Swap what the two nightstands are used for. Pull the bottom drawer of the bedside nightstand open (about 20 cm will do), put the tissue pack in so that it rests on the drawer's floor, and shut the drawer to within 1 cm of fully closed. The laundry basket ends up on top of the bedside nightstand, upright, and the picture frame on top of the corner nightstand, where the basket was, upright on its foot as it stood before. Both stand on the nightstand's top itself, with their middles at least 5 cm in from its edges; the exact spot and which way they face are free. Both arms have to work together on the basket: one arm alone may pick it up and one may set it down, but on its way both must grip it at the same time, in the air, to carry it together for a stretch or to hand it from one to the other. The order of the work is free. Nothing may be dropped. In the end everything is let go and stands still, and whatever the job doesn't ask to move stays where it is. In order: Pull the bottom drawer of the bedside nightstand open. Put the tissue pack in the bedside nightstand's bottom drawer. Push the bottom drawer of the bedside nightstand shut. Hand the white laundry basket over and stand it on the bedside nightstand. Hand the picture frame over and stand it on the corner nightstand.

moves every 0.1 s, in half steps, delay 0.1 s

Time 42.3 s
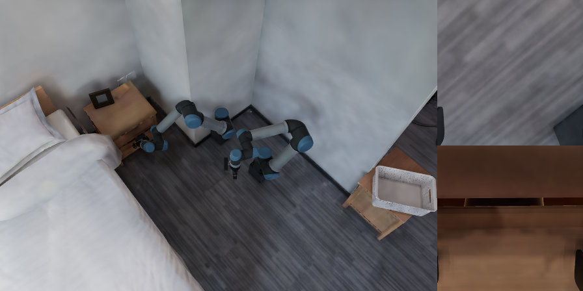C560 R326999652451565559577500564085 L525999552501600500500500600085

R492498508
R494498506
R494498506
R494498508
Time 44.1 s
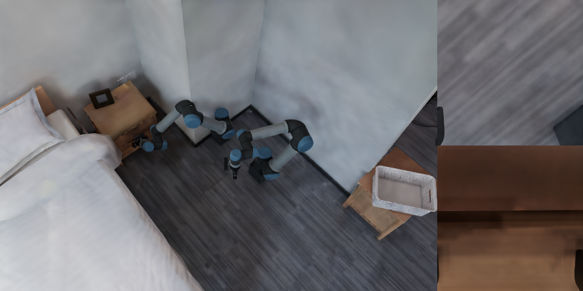C560 R326999652451565559577500564085 L525999552501600500500500600085

R555418441500500502494
R562400431500500502473
R561398433500500500478
R551414447500500500469
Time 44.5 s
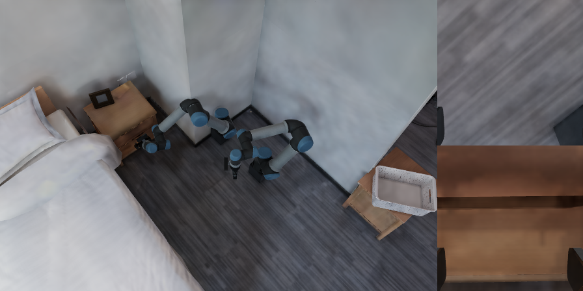C560 R335999642451565559577500564069 L525999552501600500500500600085

R538430458500500502485
R519460479500500502490
R509476488
R500490498
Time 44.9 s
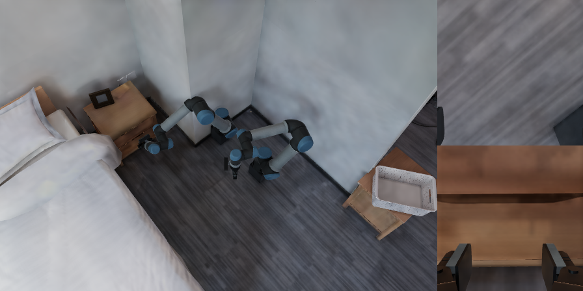C560 R341999635451565559577500564046 L525999552501600500500500600085

R500490498
R500490498
R500490498
R500494500
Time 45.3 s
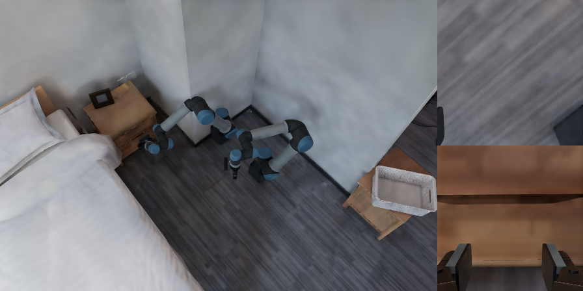C560 R341999635451565559577500564046 L525999552501600500500500600085

R500496500
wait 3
R500498498
R504492492500494496500
R511486483500490492500
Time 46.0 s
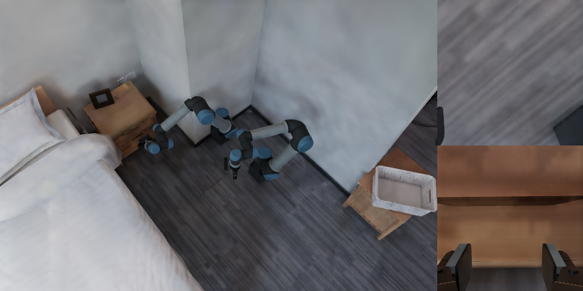C560 R341999635451565559577500564046 L525999552501600500500500600085

R518476471501482486500
R524472461501478484500
R531462451499472480500
R539456444499466476500
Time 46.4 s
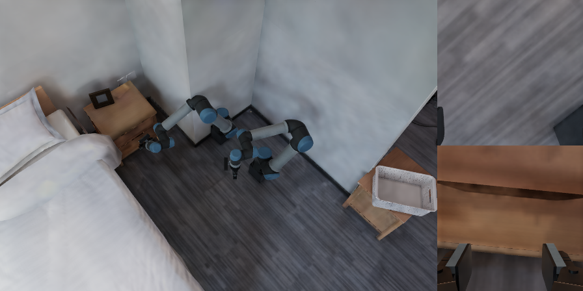C560 R344999630450568553569494572046 L525999552501600500500500600085

R547448438501460472500
R558440433501456472500
R568434429501452472500
R578428426502446470500
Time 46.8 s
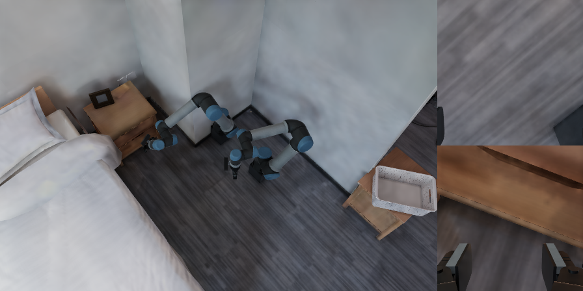C560 R354999618451577541547483587046 L525999552501600500500500600085

R588424424502440470500
R598418425502436470500
R610414428499434472500
R622410430499430474500
